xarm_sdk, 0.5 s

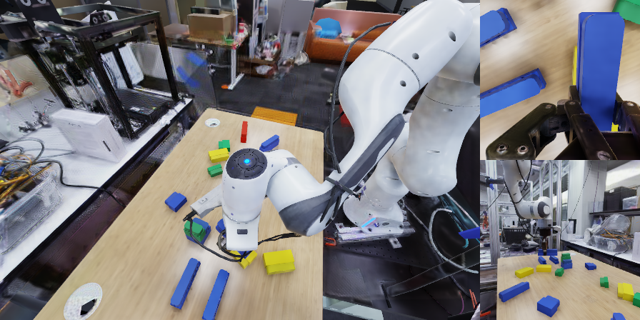R 476 267 116, 2 0 -100, -57 -82 -1, 32. Camera 452 489 696, 10 -69 -72, -98 -18 4
arm.set_servo_cartesian([476.4, 267.1, 116.3, -179.5, -0.9, -34.4])
arm.set_gripper_position(311)

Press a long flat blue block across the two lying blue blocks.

arm.set_servo_cartesian([514.1, 342.5, 108.1, -179.6, -0.2, -23.3])
arm.set_gripper_position(0)
